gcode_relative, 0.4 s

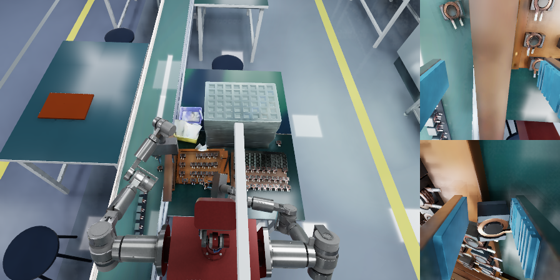R 405 19 29, 42 39 -82, -90 10 -42, 31. L 482 259 162, -14 -2 -99, 10 -99 0, 67. Camera -107 18 1342, 53 1 -85, 3 -100 1

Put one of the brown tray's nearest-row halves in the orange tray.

T1 G91 G1 X-0.5 Y2.5 Z1.2 A0.6 B0.0 C-0.2 S10.9
T2 G91 G1 X0.0 Y0.0 Z0.0 A0.0 B0.0 C0.0 S65.2
